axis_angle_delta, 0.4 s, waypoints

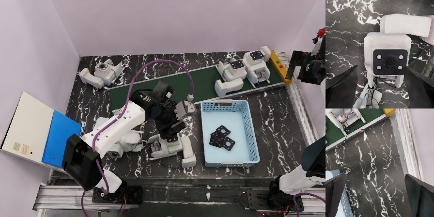R 399 -395 262, 68 -16 -72, -23 -97 0, 89. L 229 97 144, 12 -49 -86, -96 -29 4, 66. Camera -182 65 968, 52 7 -85, 5 -100 -5

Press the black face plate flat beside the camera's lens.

right position: 0.0 0.0 0.0; rotation: 0.34 0.93 -0.10 0.1; gripper: 8.9
left position: 0.4 -0.3 0.3; rotation: -0.72 -0.14 -0.68 1.1; gripper: 6.6
